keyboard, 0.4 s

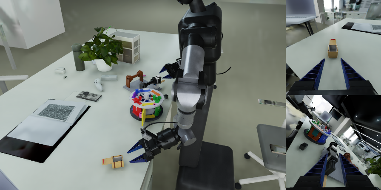R 136 718 1383, -71 0 -70, -53 -65 54, 41. L -60 794 698, -92 34 -22, -23 0 97, 57. Camera 834, 0 54 84, 100 0 0

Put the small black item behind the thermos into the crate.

L> a29 f9 s8 x2
